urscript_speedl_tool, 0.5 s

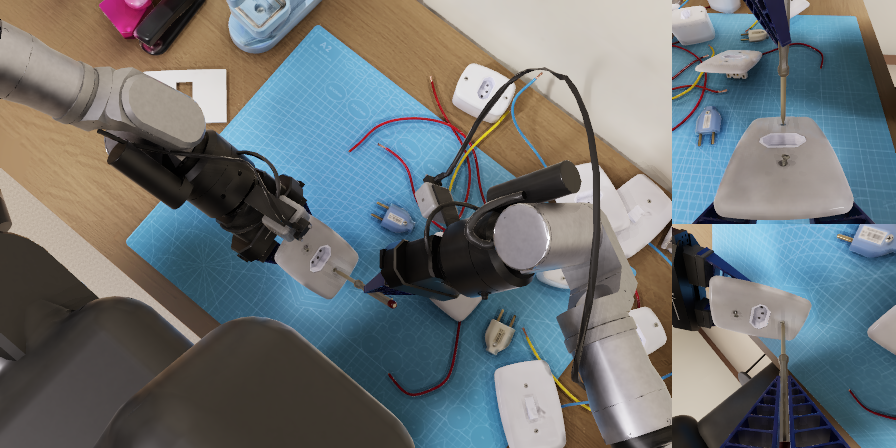R 48 998 94, -63 77 -5, 77 62 -12, 10. L -33 1055 147, 65 61 -44, -56 0 -83, 37. Camera 1127, 0 98 18, 100 0 0

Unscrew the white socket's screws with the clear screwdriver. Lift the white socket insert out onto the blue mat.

speedl(in_tool([-0.001, -0.004, -0.002, -0.26, 0.00, -0.55]), a=5) # right
rq_move(255) # right
speedl(in_tool([0.001, 0.001, 0.000, 0.00, 0.00, 0.00]), a=5) # left
rq_move(207) # left
